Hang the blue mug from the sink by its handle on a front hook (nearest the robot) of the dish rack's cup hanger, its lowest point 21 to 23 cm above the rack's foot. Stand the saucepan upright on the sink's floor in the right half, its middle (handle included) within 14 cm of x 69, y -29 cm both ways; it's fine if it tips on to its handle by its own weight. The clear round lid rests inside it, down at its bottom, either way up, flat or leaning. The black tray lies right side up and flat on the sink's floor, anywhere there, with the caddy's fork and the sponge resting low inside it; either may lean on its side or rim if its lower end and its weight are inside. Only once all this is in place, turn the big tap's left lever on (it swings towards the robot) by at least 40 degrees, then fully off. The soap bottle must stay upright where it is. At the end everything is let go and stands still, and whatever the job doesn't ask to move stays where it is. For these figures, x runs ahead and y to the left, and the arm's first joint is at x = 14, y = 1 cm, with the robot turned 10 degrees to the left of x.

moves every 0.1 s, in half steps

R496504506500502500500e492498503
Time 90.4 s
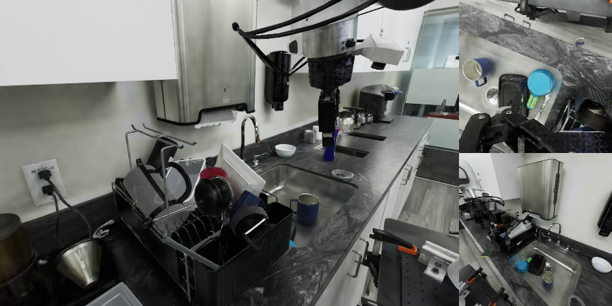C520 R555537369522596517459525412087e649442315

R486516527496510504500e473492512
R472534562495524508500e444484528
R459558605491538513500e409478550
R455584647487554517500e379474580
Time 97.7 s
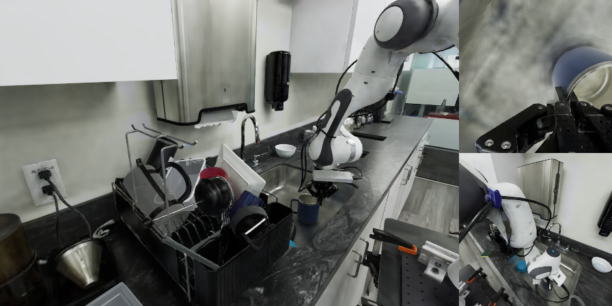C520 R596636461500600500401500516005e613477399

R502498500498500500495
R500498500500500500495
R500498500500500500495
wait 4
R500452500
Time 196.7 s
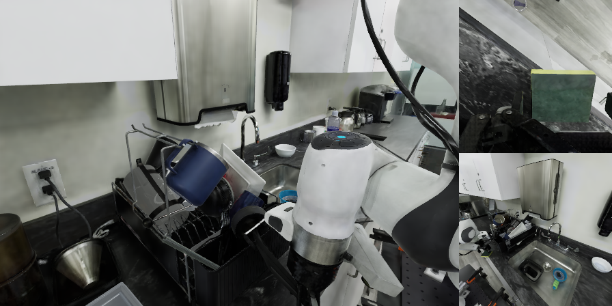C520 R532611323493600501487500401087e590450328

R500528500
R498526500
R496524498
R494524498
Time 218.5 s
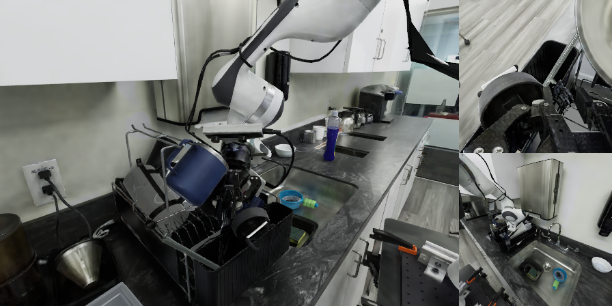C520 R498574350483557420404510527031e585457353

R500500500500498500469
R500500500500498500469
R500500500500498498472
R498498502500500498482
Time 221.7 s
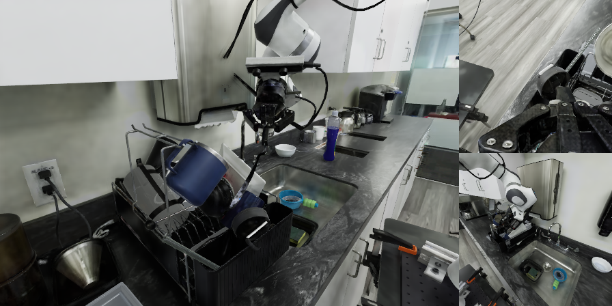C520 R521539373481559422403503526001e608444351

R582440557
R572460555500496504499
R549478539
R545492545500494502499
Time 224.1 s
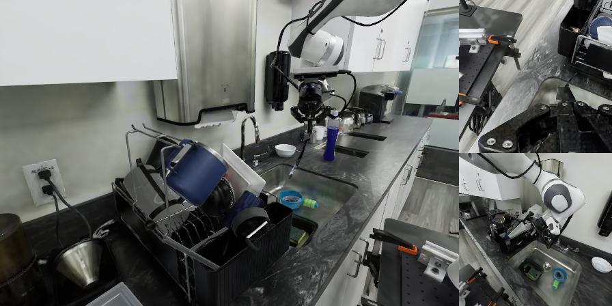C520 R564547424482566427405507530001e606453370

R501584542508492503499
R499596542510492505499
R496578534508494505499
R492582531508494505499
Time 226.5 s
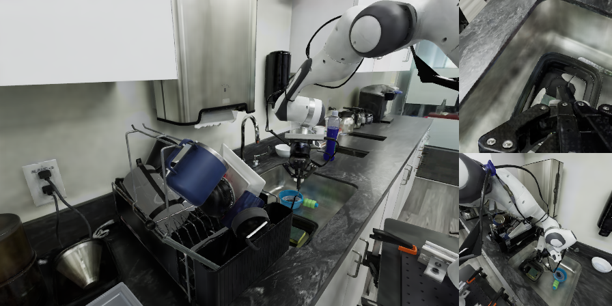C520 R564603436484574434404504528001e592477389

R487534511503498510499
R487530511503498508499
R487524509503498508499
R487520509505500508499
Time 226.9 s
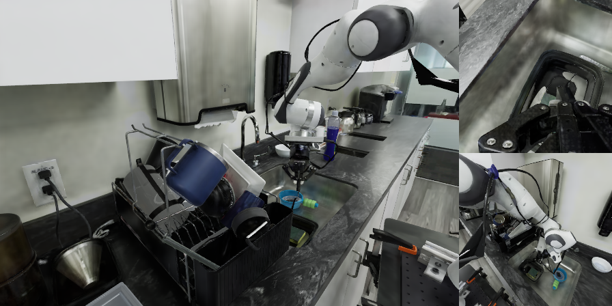C520 R564606436485574434404504527001e592479390

R487516509505500510499
R487514509503500510499
R486514507503500510499
R490512505503498508499
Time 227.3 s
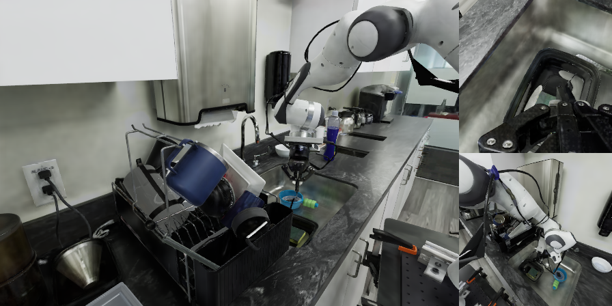C520 R563607436483574435404502528001e592479390

R494510504
R496506502
hold
hold
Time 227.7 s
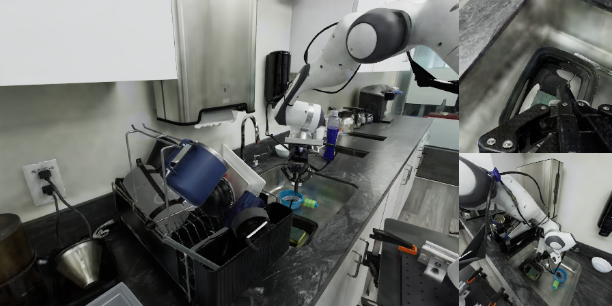C520 R562608437482574435404500527001e591480391

hold
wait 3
R496526494
R491556489
R489576487
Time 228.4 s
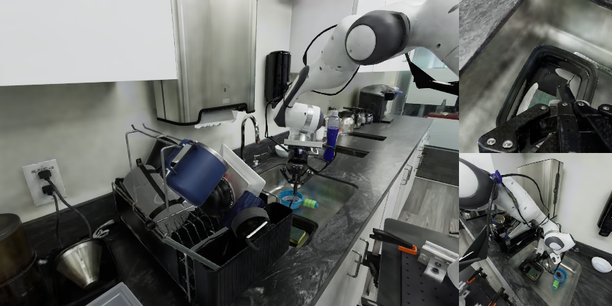C520 R561611436481574436404499527001e591482391

R489586487
R496576498
R501562512
R506548528
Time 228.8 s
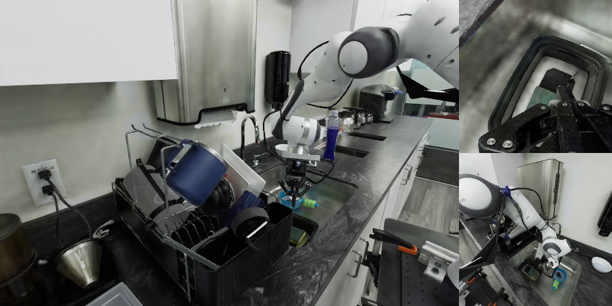C520 R560622434482574435404500527001e589488394

R507540540
R509542542
R511546539
R510550537
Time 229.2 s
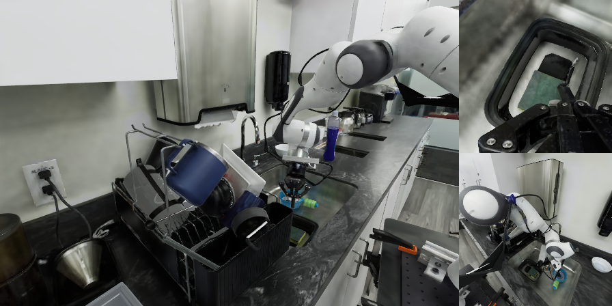C520 R562627441481575436404499528001e591495398

R510552535
R510552531
R508548526
R505542520
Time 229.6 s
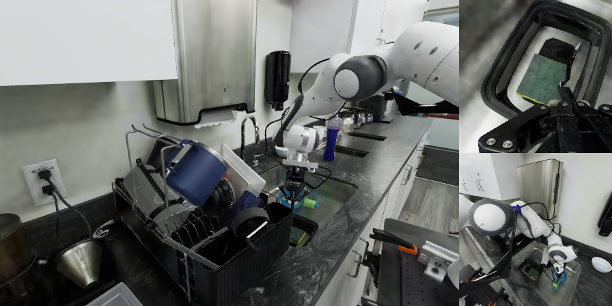C520 R563634445480575436404498528001e592502401

R505528512
R503522510
R503520508
R505520508
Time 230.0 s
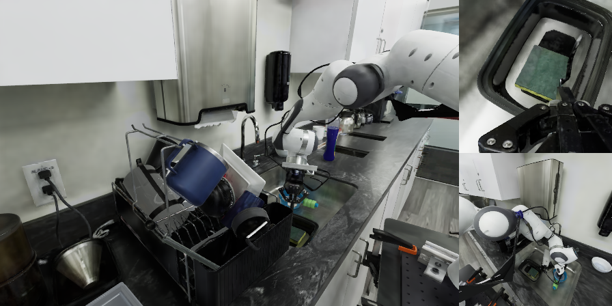C520 R563637447480575436404498527001e592506402

R507522508
R507524508
R507522508
R506520506500500494499
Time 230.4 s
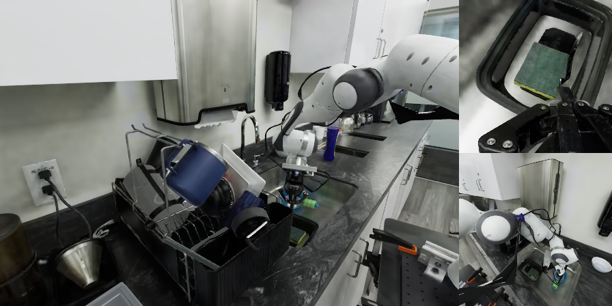C520 R563638447480574435404497527001e593509403

R506516506500500494499
R506514504500500494499
R506514504499500492499
R506514504499500492499
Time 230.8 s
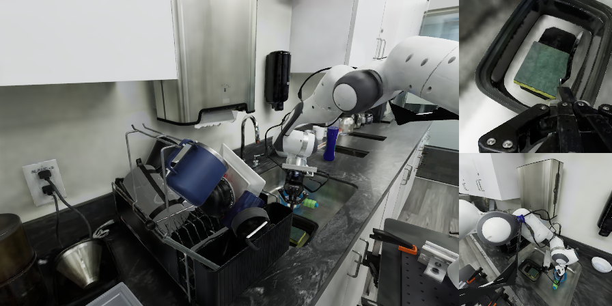C520 R563639448480573435404497527001e594510403

R506514504499500492499
R506512502501500492499
R506508502502500494499
R506506500
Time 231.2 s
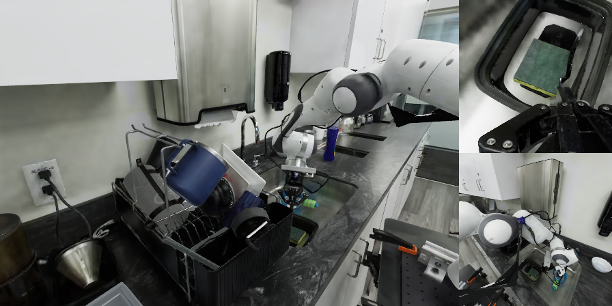C520 R563640448480573435404499528001e594512403

R506502500
R506500500
R504500500
R504500500
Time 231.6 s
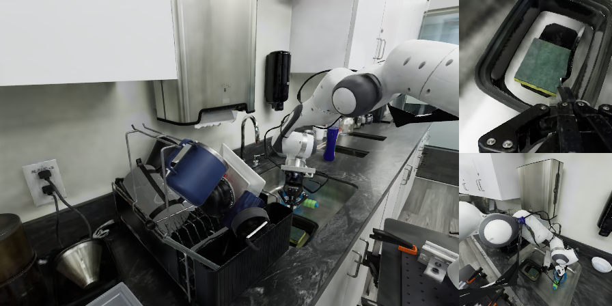C520 R563641448481574435404500528001e593512403

R506500500
R506498500
R506498500
R504498498
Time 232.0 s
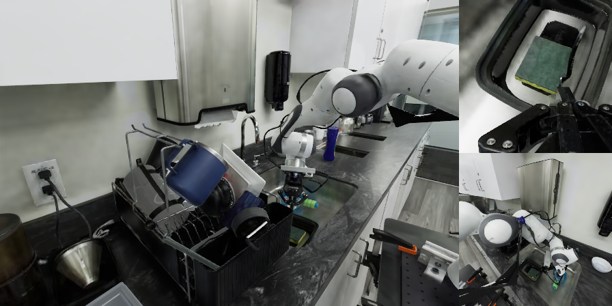C520 R564641449482574436404500527001e593512403

R502496498
R502496496
R500496496
R500496496
R500496496498500502525
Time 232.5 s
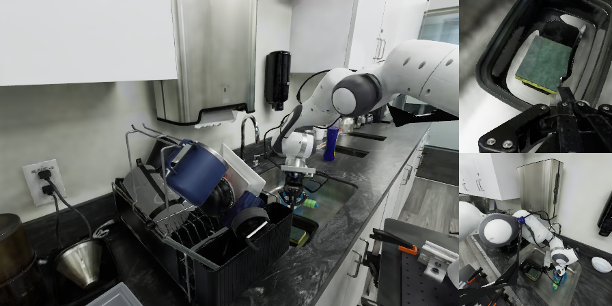C520 R564641449483575436404501527002e593512403

R500496496498500502525
R498494496498500502522
R494492496498500502512
R492490501
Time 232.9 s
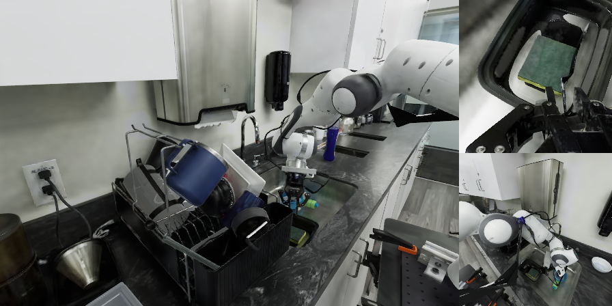C520 R565642448483575436404501527026e593512403

R492490501
R492490501
R492490501
R494492500
R496494498
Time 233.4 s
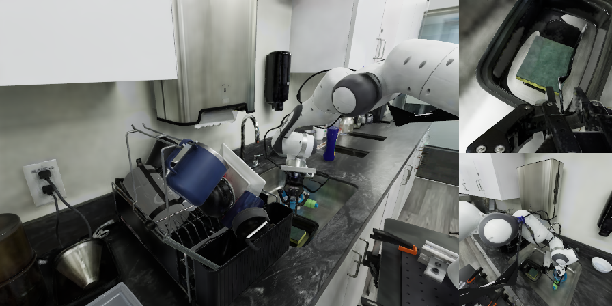C520 R564641449483575436404501527025e593511403

R498496496
R498498496
R503482510
R506466526
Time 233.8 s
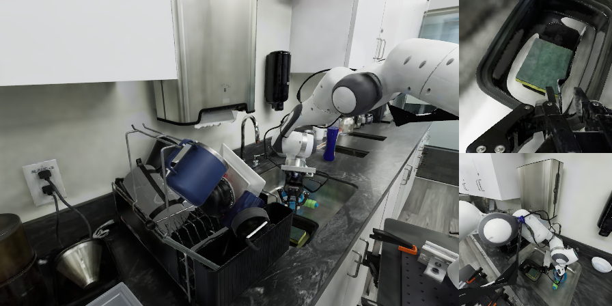C520 R564640448482574435404500527025e593511403

R510436535
R515412541
R508396528510504493505
R497388512517506489505
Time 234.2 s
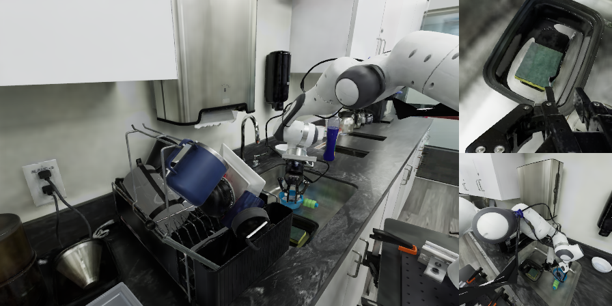C520 R564628454481575437404498527029e594504402

R485398481527510482510
R475414456537514478506
R472428436542516475511
R475436423542516475506
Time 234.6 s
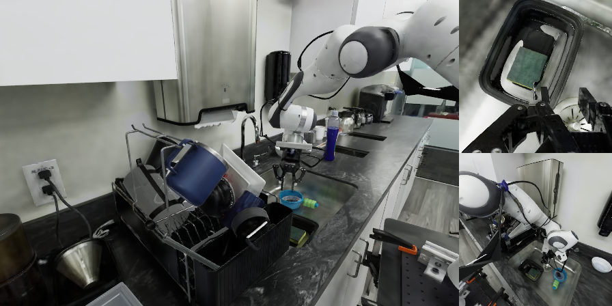C520 R557615452484586451405501532039e589485391

R481436423543518477512
R485436427543518479507
R490434433545520479512
R490434437545520481506
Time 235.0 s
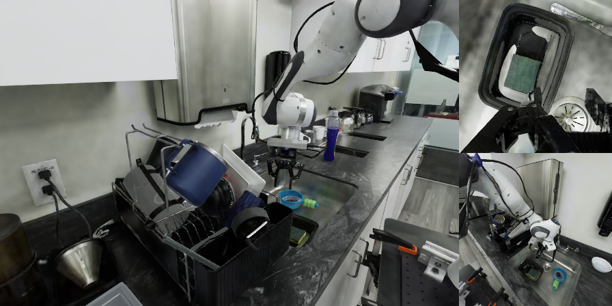C520 R551607443491596472408502539053e585468374

R499450454533516486505
R508468469520510493500
R519484491510508495500
R527494508508506495500
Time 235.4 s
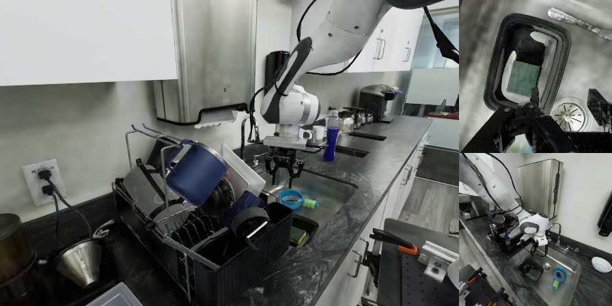C520 R549602437493598480409502542055e586461365

R523496517508506495500
R515496515506504498500
R507496508
R502496504
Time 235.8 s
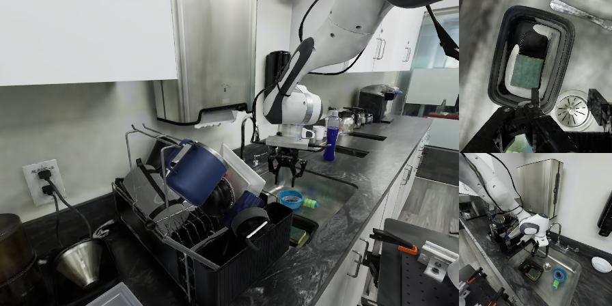C520 R551602438494598483410502544055e587460365

hold
hold
hold
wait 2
R500504504502500498500e498502500
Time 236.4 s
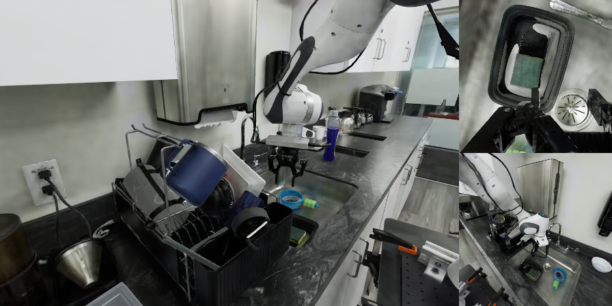C520 R552601439494598483410502544055e587460365

R503510514508502495500e498504506
R504518532514504493500e501508514
R499526546522506493500e502512524
R492532563528506494500e504518536
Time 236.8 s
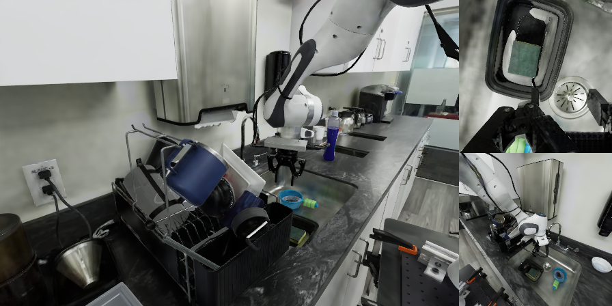C520 R552603444497600492411501546055e588460366

R481536573534506498500e507522546
R461534581538506504500e509528553
R437530580541506513500e512532559
R413520574540506523500e514536563
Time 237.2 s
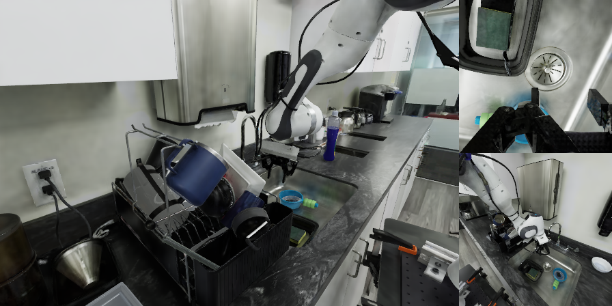C520 R545604455495599515412488546055e590462372

R388506561538506536500e518536565
R371488546533504546500e522536565
R360470529528502554500e526534562
R359452513522502559500e530534560
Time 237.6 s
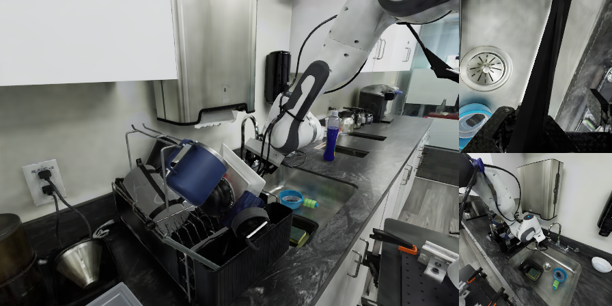C520 R524598461471590534419458541055e594465379

R366438503516500561500e532532556
R381432494510500559500e531530552
R405436490503500554500e531528548
R431448492501500544500e525526540
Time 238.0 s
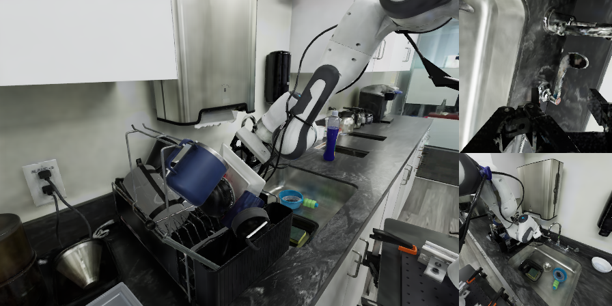C520 R505585458445574539435433535055e598467384

R458470499498502530500e518522533
R480494507497504518500e510520525
R495508512497504508500
R501516514496504504500
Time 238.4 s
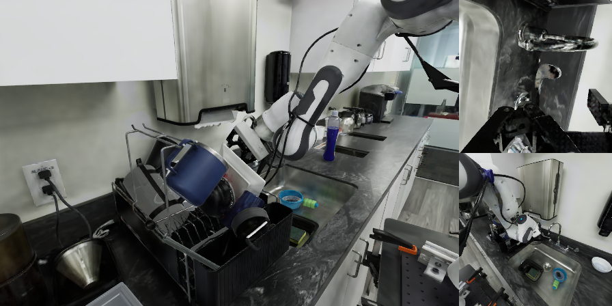C520 R500580456438568539441427535055e600468385

R503520514
R505520516
R505520516
R503518516
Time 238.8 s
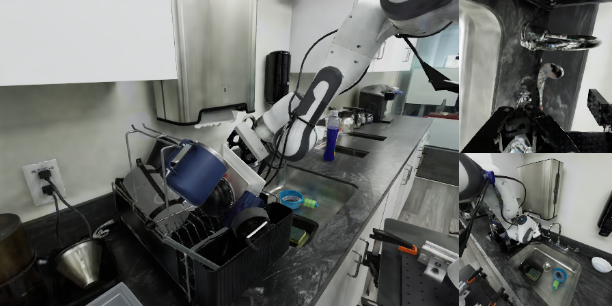C520 R501581457439568539442427536055e600468386

R499512514
R495506510
R492500507
R494498502
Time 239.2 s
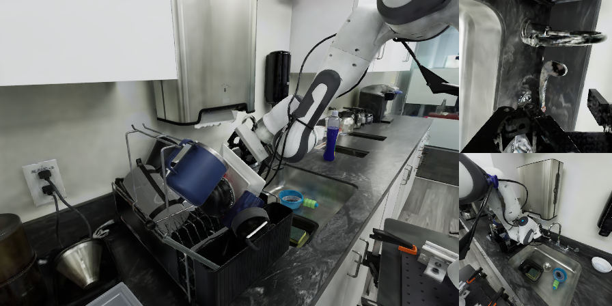C520 R501583458438568539443427537055e600470388

R498498502
R500498500
hold
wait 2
R481514511
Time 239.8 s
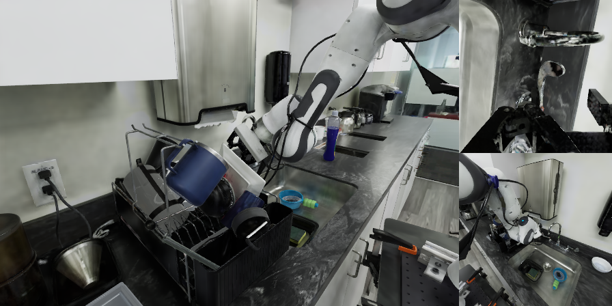C520 R500582459438568539443427537055e599471388

R458528525
R438542538
R427554547
R425560551
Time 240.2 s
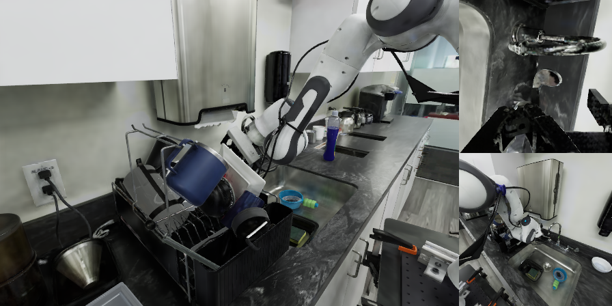C520 R493586462437568539443426537055e596476391

R427562553
R443566546
R456566539
R476564528
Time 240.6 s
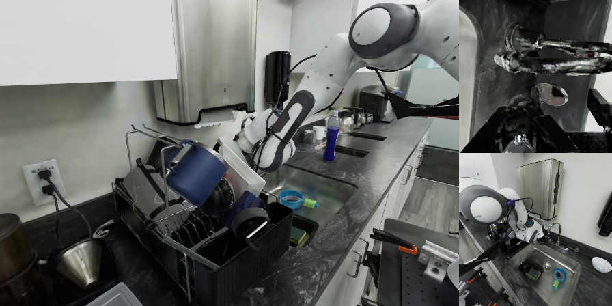C520 R485595466437568538443426537055e591487394

R489560519
R507544508504500496500
R518528499504500496500
R532512492508498493500
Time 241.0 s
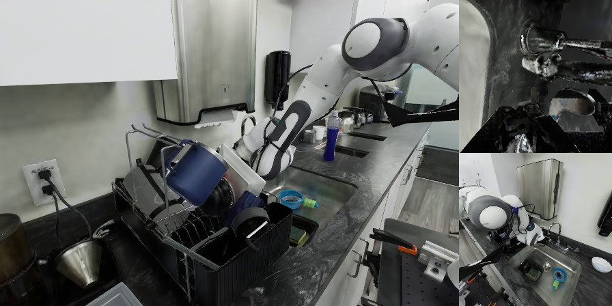C520 R486602467438568538442427537056e589492395

R541502485511498489500
R555502480515494481500
R569502476516492475500
R579502477516490469500
